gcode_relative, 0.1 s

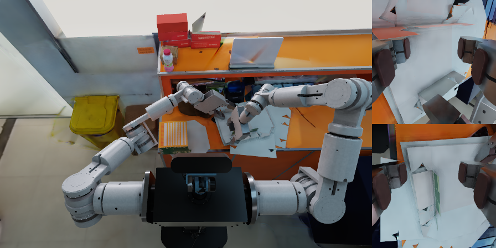R 443 -229 83, 22 2 -98, 97 9 22, 101. L 596 -235 61, 8 -66 -75, 7 -74 67, 100. Camera -125 28 1280, 47 2 -88, 0 -100 -2

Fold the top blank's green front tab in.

T1 G91 G1 X-0.2 Y2.5 Z0.0 A0.0 B0.0 C0.0 S100.3
T2 G91 G1 X0.0 Y0.0 Z0.0 A0.0 B0.0 C0.0 S102.0
